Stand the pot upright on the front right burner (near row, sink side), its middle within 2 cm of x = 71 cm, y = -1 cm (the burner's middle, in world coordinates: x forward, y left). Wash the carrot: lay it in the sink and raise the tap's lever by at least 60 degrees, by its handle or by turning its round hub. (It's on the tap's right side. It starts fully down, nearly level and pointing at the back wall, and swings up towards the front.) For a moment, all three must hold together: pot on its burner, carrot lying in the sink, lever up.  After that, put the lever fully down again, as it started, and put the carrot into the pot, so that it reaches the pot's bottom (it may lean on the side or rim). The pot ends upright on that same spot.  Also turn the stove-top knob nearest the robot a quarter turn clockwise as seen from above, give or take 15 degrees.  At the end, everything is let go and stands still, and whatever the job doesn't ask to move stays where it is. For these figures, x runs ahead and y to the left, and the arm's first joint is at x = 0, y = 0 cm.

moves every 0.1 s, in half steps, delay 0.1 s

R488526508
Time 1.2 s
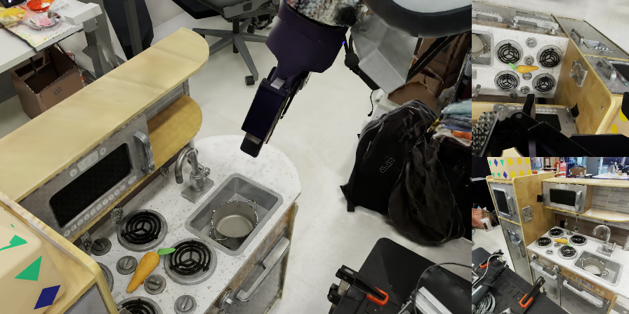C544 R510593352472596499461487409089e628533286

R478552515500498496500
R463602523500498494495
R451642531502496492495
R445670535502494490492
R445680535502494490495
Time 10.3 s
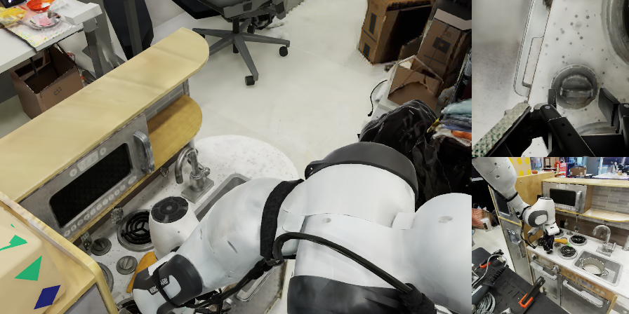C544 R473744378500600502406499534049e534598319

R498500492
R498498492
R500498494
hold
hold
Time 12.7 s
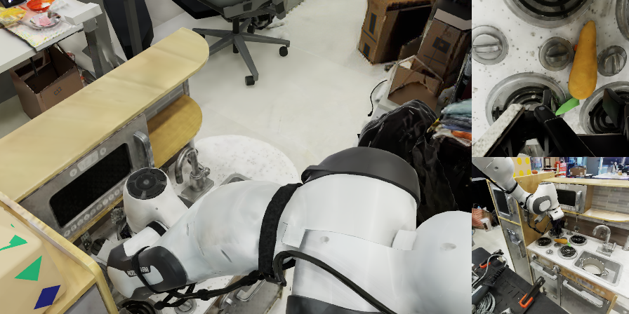C544 R453724395488597521410481538057e533597315

R476510519512502504500
R482506518510502502500
R482502516508502502500
R484502514508502502500
R486502510506502502500
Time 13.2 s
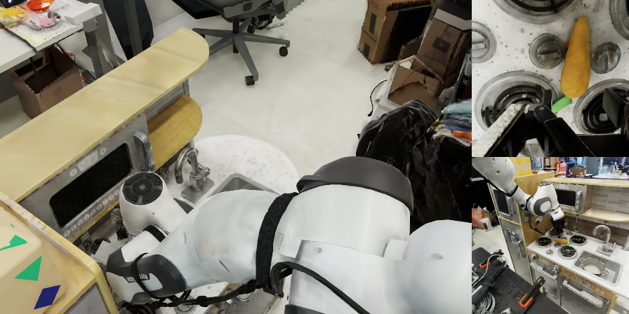C544 R451725397487596524410479538057e532601315

R492504506
R496504504
hold
hold
hold
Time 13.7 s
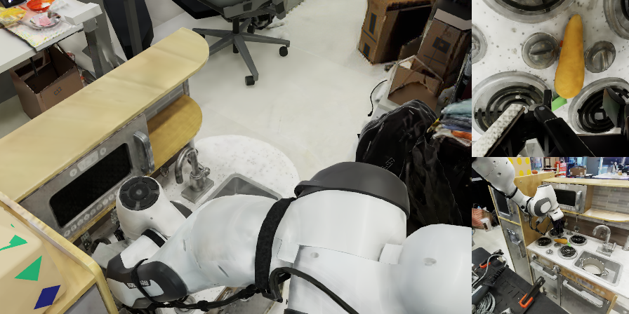C544 R450726398487595527410477538057e532603315

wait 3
R496516508498500498500
R490534514496502496500
R486556520496504494500
R484574522494504490500
R486574520496502492500
R486568516496500494500
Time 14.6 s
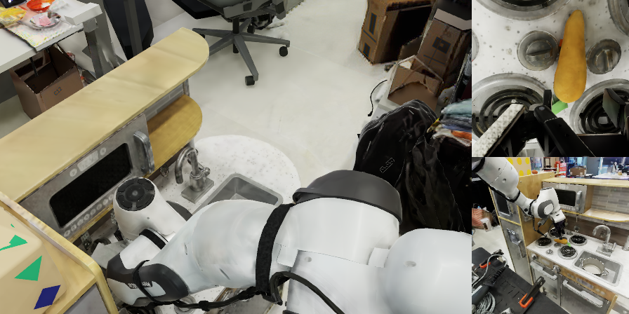C544 R449732401489596526411479540057e533610318

R488558512
R488548508
R490536504
R494528502
R496518498498500498460
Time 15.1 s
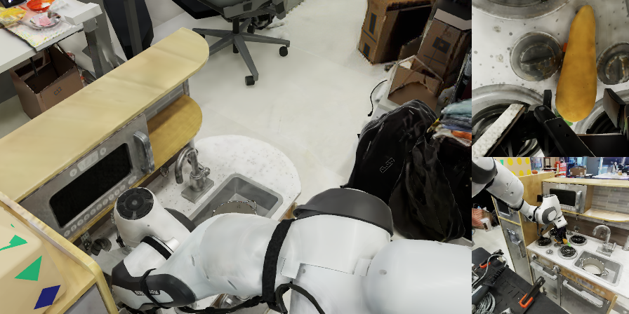C544 R448741403490596526410480540057e534622322

R498510498498500498460
R498504496498500498460
R498502496498500498460
R500502496498500498464
R500502496498500498467
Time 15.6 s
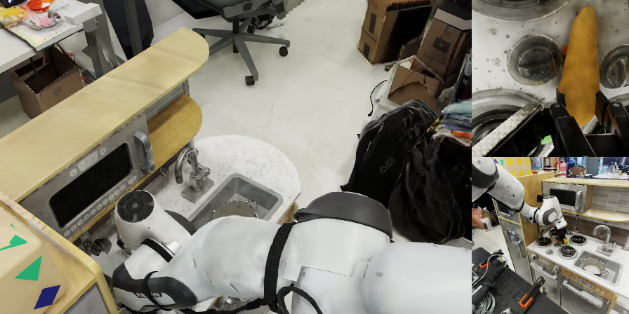C544 R447743403490596526411480540033e535624323

R502504498498500498467
R502502498498500498467
hold
hold
hold
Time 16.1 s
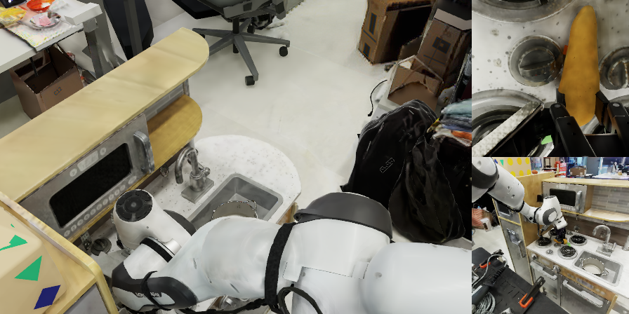C544 R447743403491596525410481540033e535624323

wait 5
R502482496
R504464490
R524442499500496498490
R544424503500492498490
R583428530502482494490
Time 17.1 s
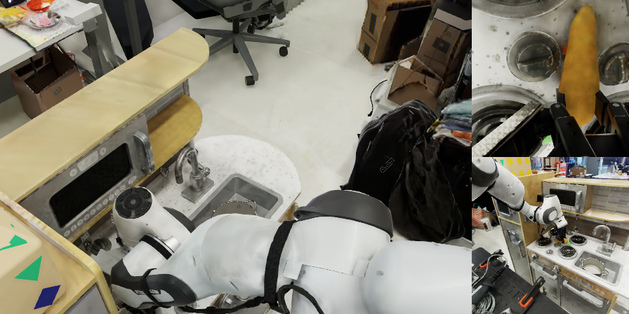C544 R448740404491596525410481540033e535622324

R615440549502474492490
R641456561500468492490
R651468565500464492490
R651474565498462494490
R645474561500460494490
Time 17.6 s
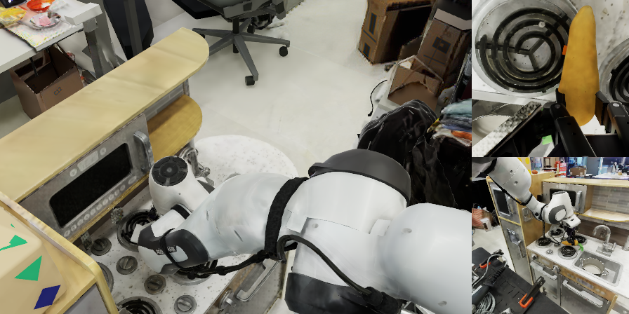C544 R468733420493596527404486526033e537608329

R637472561500458494490
R631472561502456492490
R625474565502454492490
R620478571502454492490
R614482577504454494490
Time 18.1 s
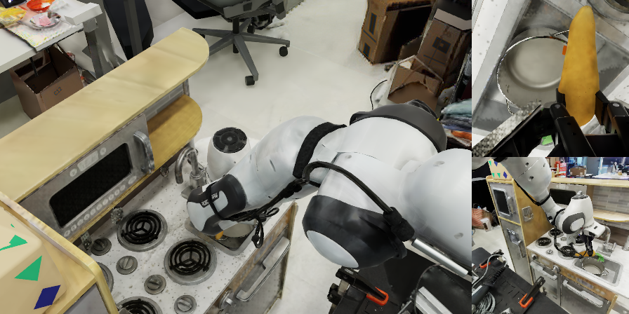C544 R495732439493596527400492503033e547601344

R610486583504452494490
R604490586506452494490
R598492592506450494490
R592494598506450494490
R588500602506450494490
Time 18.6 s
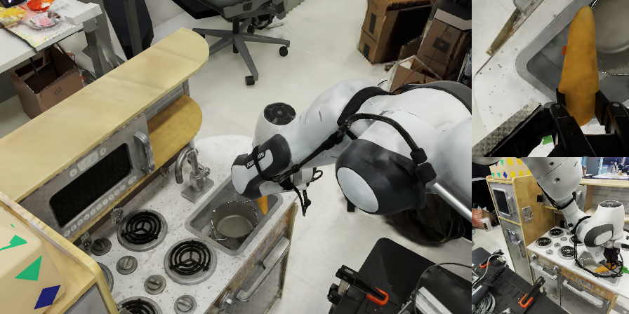C544 R520732459492596527403499478033e562601358

R574518598506454494490
R558534591506460494490
R518556568504470496490
R485574548504480500490
R466566521504486502490
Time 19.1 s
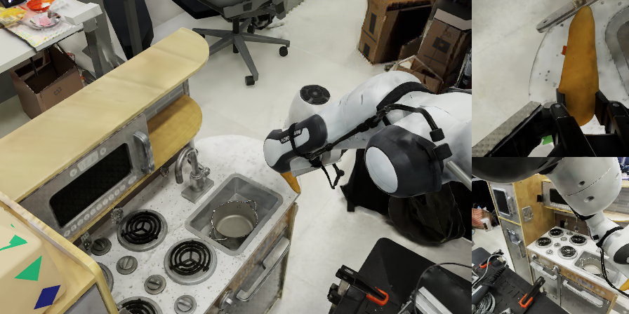C544 R538735477492596527409504459033e575609368

R462554507504488502490
R468532501502490502524
R474512501502490500524
R478502500502492500524
R482500498502492500517
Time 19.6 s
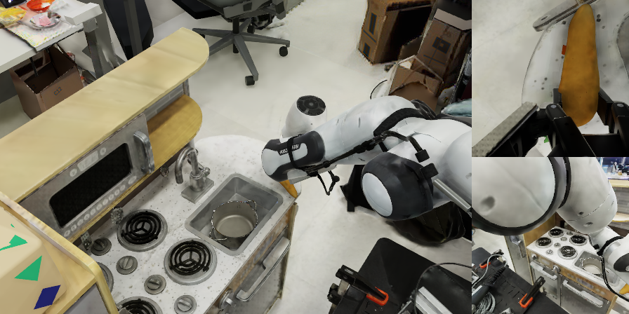C544 R536743479490596528410503456044e576621368

R484502496500492500509
R484502494500492500500
R486502494500494500500
R490502494
R494500496
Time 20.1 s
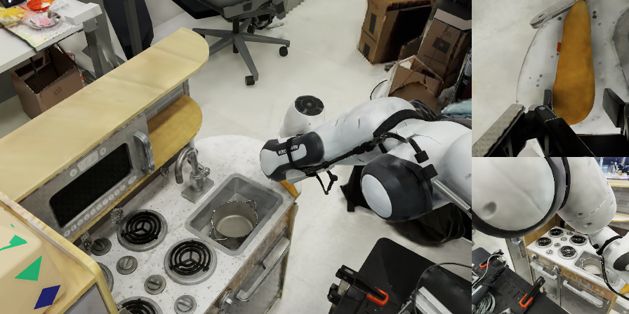C544 R534743479490596528411504454057e576622368

hold
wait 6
R502482494
R504464490
R499442468500492498500
R491424446498484496500
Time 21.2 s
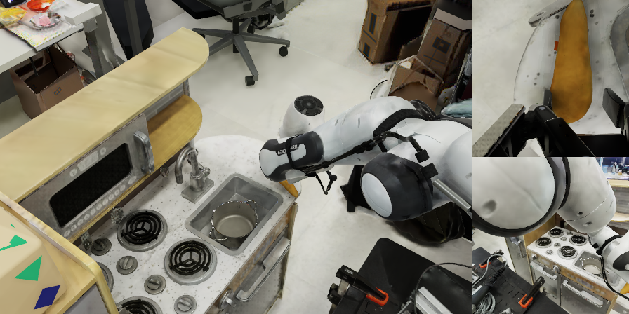C544 R533742479489595528412504453057e576620368

R470434411494466490492
R451452383492452484492
R437474361490440480487
R429492352492434478494
R429500350493430476489
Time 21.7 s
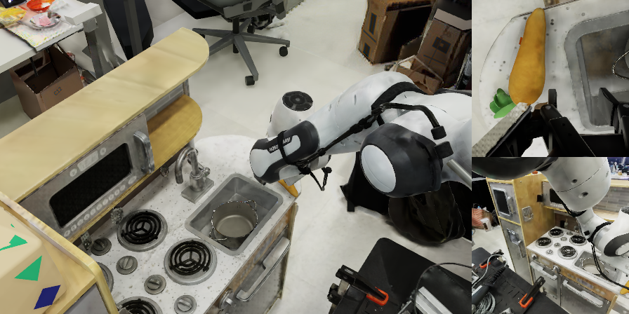C544 R523735465489597523428508432045e571606366

R433502354493428476495
R435500360493428476488
R437498363493428476493
R447494375492434478490
R455494383492440478500
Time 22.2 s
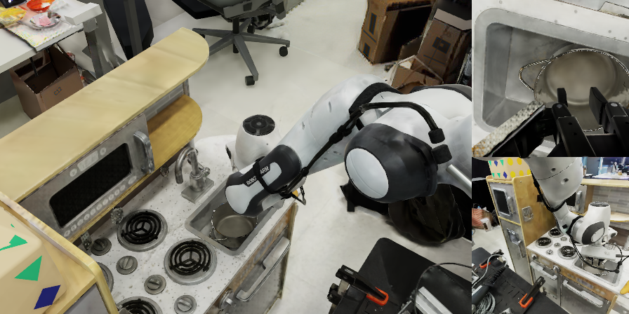C544 R506738440494599515468513406030e563600359

R474490411492454482494
R489488436494468484500
R507484464496482490500
R516484482496492492500
R522484490496496494500
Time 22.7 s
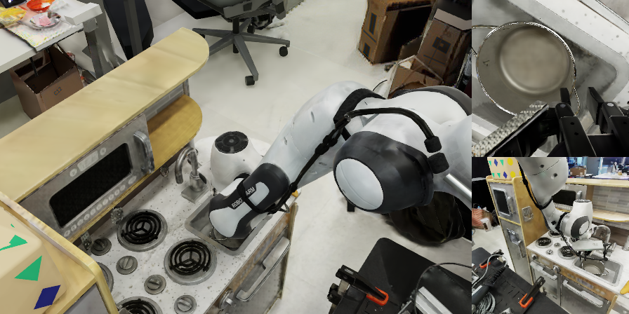C544 R498739426498599512494512401025e558598355

R522484492496498494500
R520484492
R520484492
R518486494
R514488496
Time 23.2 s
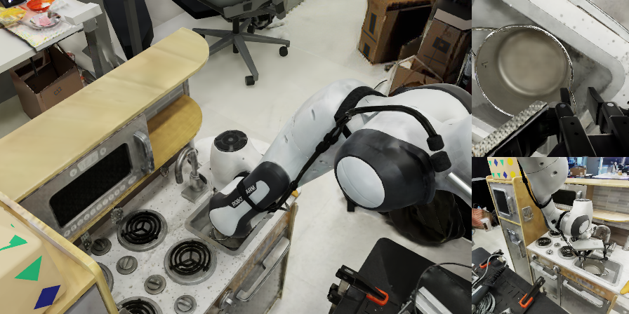C544 R499739425499599511496511401025e558597355

R510494498
R504498500
hold
R498504500
R496504502
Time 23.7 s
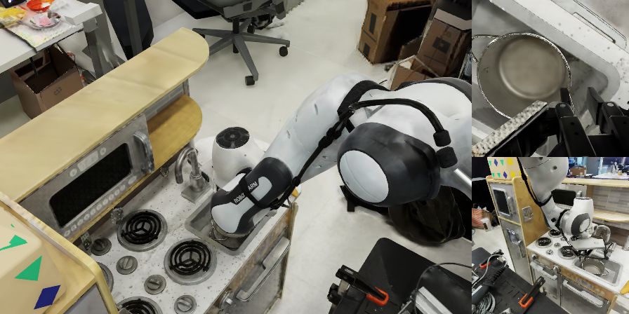C544 R501737425501599510496510401025e558595355

R496504502
R496502502
R496502502
R496502502
R496502502
R496502502
R496524504
R494544506
R494560508
R492566512
R490560514
R490552518
R488544518
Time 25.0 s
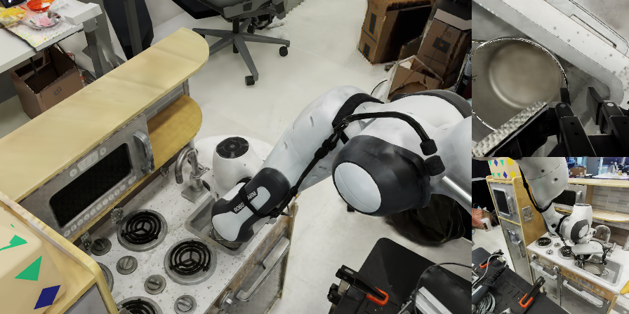C544 R501745424502600509496509401025e558600356

R490538518
R490532518
R492530516
R492530516
R494530516
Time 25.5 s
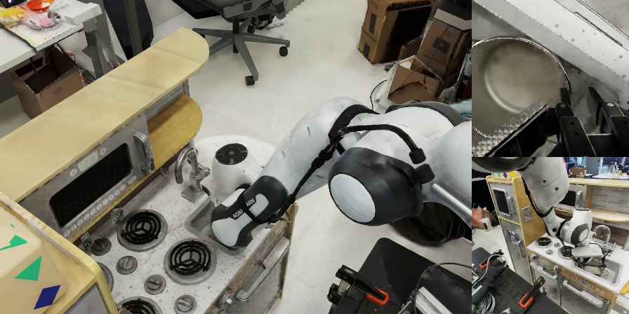C544 R501749425501600509496510401025e557605356

R494526514
R494522514
R494516512
R494514512502500504476
R494512512502500504476
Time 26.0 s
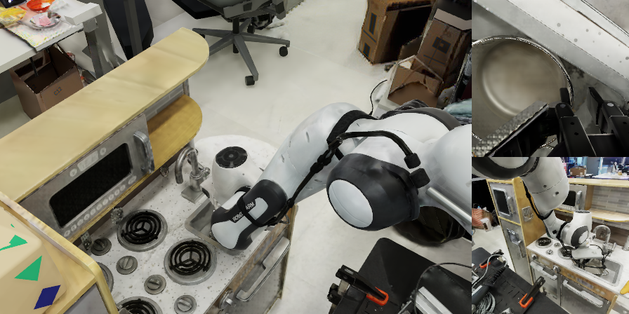C544 R501751425501600510496510401024e557608356

R496512512502502504478
R496510510502502502488
R496510502502502502495
R496510498500500502495
R498510498500500502495
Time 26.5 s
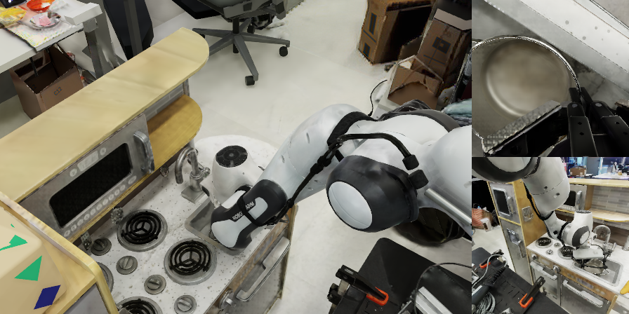C544 R500752427501599511496511401006e557609356

R498510498
R498510496
R498510496
R498510496
R498510496
R498510496
R498510496
R498510496
R498510496
R498510496
R498510496
R498510496
R498510496
R500510496
R500510496
R500510496
R500510496
R498498502
R498486506
R498450510
R498414514
R498368512
R502332504
R501330474
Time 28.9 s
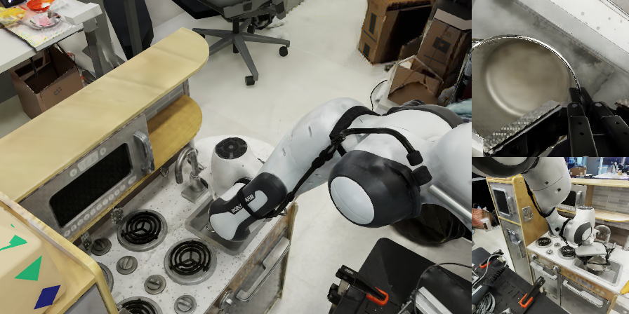C544 R498745431499599513496513401006e558605356

R499342444492500496495
R480388400492500496495
R463428367492502494495
R447460347494504494495
R438476341494504494495
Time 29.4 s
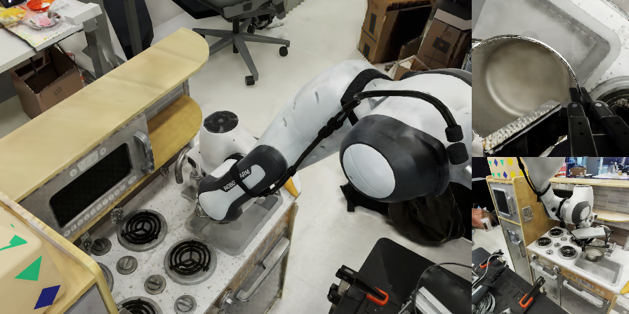C544 R491726424497599513497513401006e557590352

R437480349498504494495
R441476363500506496495
R453478387502506496495
R460482407502506498495
R477492437502506498495
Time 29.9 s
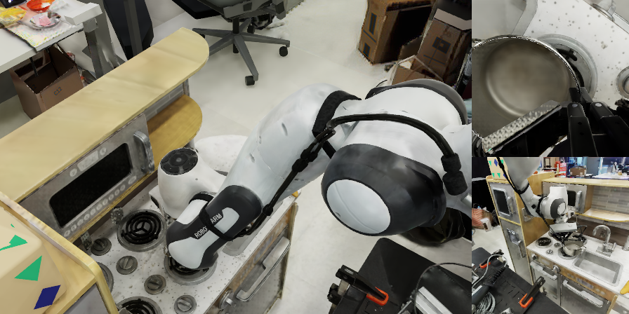C544 R475729397499599510498510401006e548588341

R491502462502506498495
R506508482502506498495
R514510494502506498495
R512502500504506500519
R512500500502506500519
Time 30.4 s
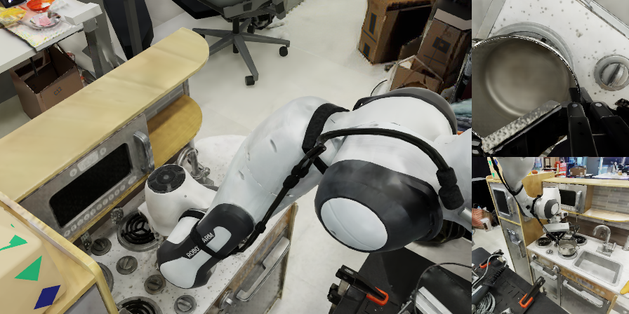C544 R471731391499600510498510400006e545589338

R512500498502506498518
R510496496502506498509
R506490496
R502486498
R502486496
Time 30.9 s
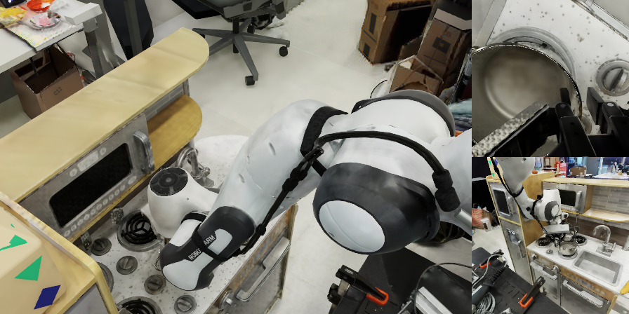C544 R473732391500599510497510401025e545589338

R504486496
R504486496
R506488496
R508490496
R508494494
